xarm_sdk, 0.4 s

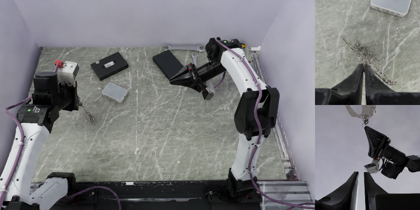R 344 -77 245, -18 81 -55, -98 -11 15, 7. L 291 274 217, 77 -15 -61, -19 -98 0, 3. Camera -177 10 952, 51 -3 -86, -1 -100 3
right.set_servo_cartesian([343.6, -77.1, 244.6, 164.5, 55.0, -96.4])
right.set_gripper_position(72)
left.set_servo_cartesian([290.7, 274.5, 216.5, 179.6, -52.1, -10.7])
left.set_gripper_position(29)

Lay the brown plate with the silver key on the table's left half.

right.set_servo_cartesian([365.1, -77.2, 250.0, 186.1, 54.9, -78.6])
right.set_gripper_position(66)
left.set_servo_cartesian([290.3, 312.8, 191.1, 180.1, -47.7, -12.6])
left.set_gripper_position(0)
